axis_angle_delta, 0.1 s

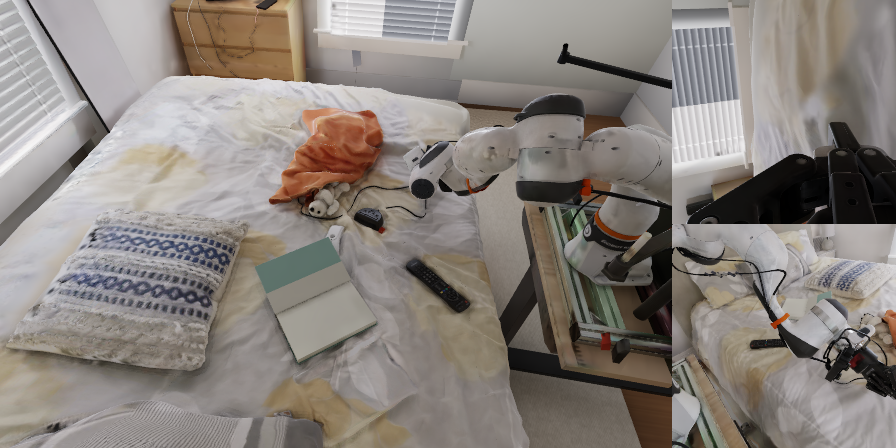R 472 -387 87, -9 -93 -35, 5 35 -94, 0. Camera 604 788 962, 12 -66 -74, -98 -18 0

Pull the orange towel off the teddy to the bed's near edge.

position: -0.2 0.3 -1.1; rotation: 0.85 0.43 -0.30 1.7
